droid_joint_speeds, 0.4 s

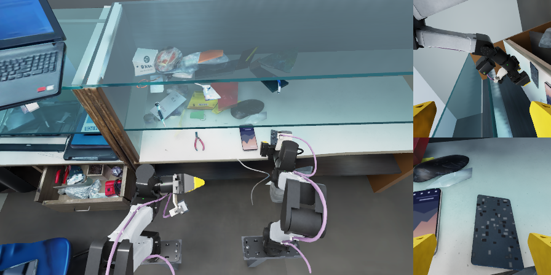R joints -13 86 29 29 -4 -2, 386 -299 68, 87 -13 -48, -15 -99 -1, 91. L joints -8 61 16 42 82 114, 179 28 189, 0 -100 -1, 36 0 -93, 92. Camera -132 -1 956, 54 0 -84, -4 -100 -3

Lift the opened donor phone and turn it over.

[-0.05, 0.07, 0.03, -0.01, 0.01, -0.02, 0.00, 0.00, 0.00, 0.00, 0.00, 0.00, 0.00, 0.00]
